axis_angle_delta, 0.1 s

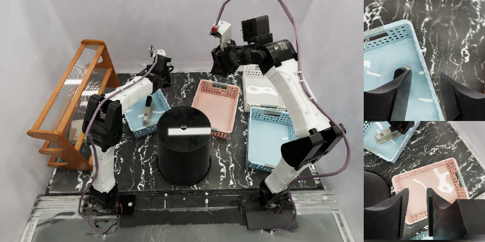R 375 -105 365, 56 62 -54, 79 -61 12, 27. L 515 118 166, 82 9 -57, 10 -99 -1, 40. Camera -199 21 864, 57 0 -82, -2 -100 -1

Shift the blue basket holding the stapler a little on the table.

right position: 0.0 0.0 0.0; gripper: 2.6
left position: 1.0 -0.1 -3.1; rotation: 0.31 -0.07 0.95 18.1; gripper: 4.0
